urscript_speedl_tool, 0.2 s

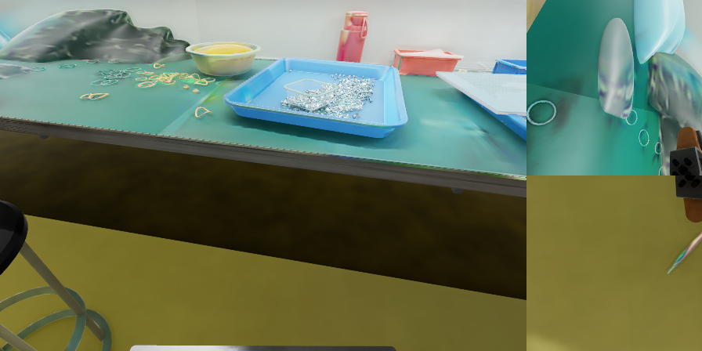R 699 956 162, -20 98 4, -62 -16 77, 32, tips -97 -78 144, -92 -108 143, -69 -126 143, -38 -90 41, -19 -109 33. L -651 -6 700, -5 81 58, -60 -49 63, 48, tips -95 74 149, -102 123 152, -77 141 150, -38 91 41, -19 109 34. Base. Camera 983, 0 59 81, 100 0 0

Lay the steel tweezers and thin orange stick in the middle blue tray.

speedl(in_tool([0.003, -0.021, -0.005, 0.00, 0.00, 0.00]), a=5) # right
rq_move(203) # right
set_thumb([0.000, 0.000, 0.000]) # right
set_index([0.000, 0.000, 0.000]) # right
set_middle([0.000, 0.000, 0.000]) # right
set_ring([0.000, 0.000, 0.000]) # right
set_little([0.000, 0.000, 0.000]) # right
speedl(in_tool([0.000, 0.000, 0.000, 0.00, 0.00, 0.00]), a=5) # left
rq_move(175) # left
set_thumb([0.000, 0.000, 0.000]) # left
set_index([0.000, 0.000, 0.000]) # left
set_middle([0.000, 0.000, 0.000]) # left
set_ring([0.000, 0.000, 0.000]) # left
set_little([0.000, 0.000, 0.000]) # left
set_base([0.000, 0.000, 0.00])
